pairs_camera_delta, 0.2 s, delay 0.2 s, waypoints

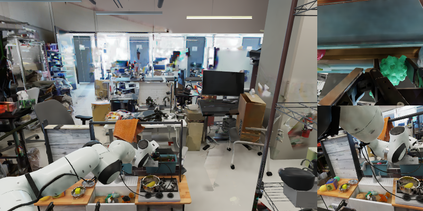R -51 426 1415, 14 51 85, -99 4 15, 44. Camera 1099, 0 -96 -28

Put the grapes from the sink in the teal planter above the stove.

position x=+2 y=+9 z=+5 rotation rx=+0.3 ry=-0.2 rz=-0.4 grip=-39
